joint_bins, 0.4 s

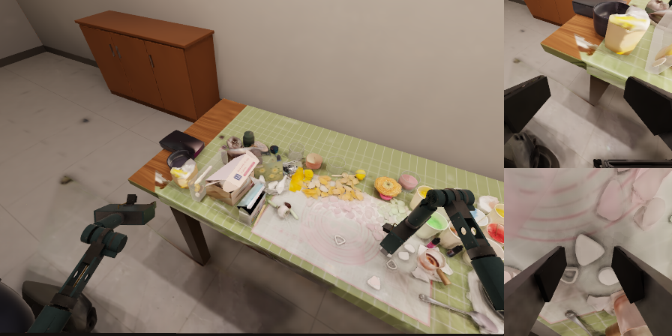R joints -84 61 90 -90 29 96 -35, 476 -476 34, 0 0 -100, 57 -82 0, 50. L joints -80 -90 103 -103 16 46 -18, 608 404 93, 76 0 -65, 0 -100 -1, 80. Torso joints 196. Base. Camera 105 0 824, 69 0 -73, 0 -100 0

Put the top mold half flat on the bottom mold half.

130 128 127 133 128 125 126 158 128 128 128 128 128 128 128 252 128 128 128 128
